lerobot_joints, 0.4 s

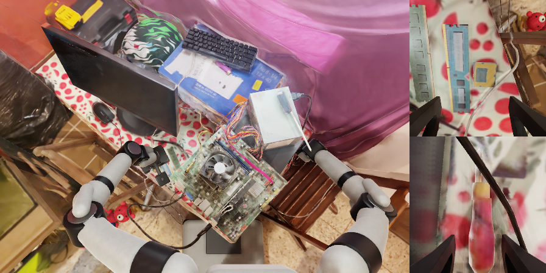R joints -38 39 -62 -69 29 25 -38, 443 -184 28, 6 42 -90, 83 -52 -19, 40. L joints -49 54 -73 -78 -47 -32 -42, 383 296 80, 0 -1 -100, -49 87 -1, 58. Camera 138 97 1198, 30 1 -95, 1 -100 -1
{"right_j1.pos": -37.9, "right_j2.pos": 38.8, "right_j3.pos": -62.1, "right_j4.pos": -68.8, "right_j5.pos": 28.9, "right_j6.pos": 25.0, "right_j7.pos": -37.8, "right_grip.pos": 44, "left_j1.pos": -48.9, "left_j2.pos": 54.2, "left_j3.pos": -73.2, "left_j4.pos": -78.2, "left_j5.pos": -47.5, "left_j6.pos": -32.5, "left_j7.pos": -41.6, "left_grip.pos": 65}

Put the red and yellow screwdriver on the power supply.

{"right_j1.pos": -36.8, "right_j2.pos": 38.6, "right_j3.pos": -61.9, "right_j4.pos": -68.0, "right_j5.pos": 27.9, "right_j6.pos": 23.8, "right_j7.pos": -36.6, "right_grip.pos": 11, "left_j1.pos": -53.3, "left_j2.pos": 61.9, "left_j3.pos": -73.0, "left_j4.pos": -92.7, "left_j5.pos": -39.7, "left_j6.pos": -29.1, "left_j7.pos": -51.0, "left_grip.pos": 67}
